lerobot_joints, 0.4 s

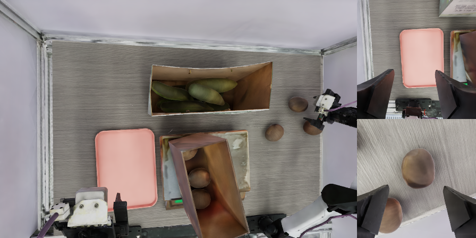R joints -23 140 136 -78 -30 -93, 486 -456 92, 31 42 -85, 93 -34 16, 84. L joints -6 86 128 -89 -3 -4, 285 289 380, 66 0 -75, 0 -100 0, 65. Camera 455 204 852, -1 -17 -99, 0 -99 17
{"right_j1.pos": -23.5, "right_j2.pos": 140.2, "right_j3.pos": 136.3, "right_j4.pos": -78.4, "right_j5.pos": -29.7, "right_j6.pos": -93.5, "right_grip.pos": 96, "left_j1.pos": -5.6, "left_j2.pos": 86.4, "left_j3.pos": 127.6, "left_j4.pos": -89.4, "left_j5.pos": -3.3, "left_j6.pos": -3.5, "left_grip.pos": 74}

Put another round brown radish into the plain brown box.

{"right_j1.pos": -22.8, "right_j2.pos": 140.9, "right_j3.pos": 127.6, "right_j4.pos": -67.9, "right_j5.pos": -29.7, "right_j6.pos": -92.8, "right_grip.pos": 97, "left_j1.pos": -5.6, "left_j2.pos": 86.4, "left_j3.pos": 127.6, "left_j4.pos": -89.4, "left_j5.pos": -3.3, "left_j6.pos": -3.5, "left_grip.pos": 74}
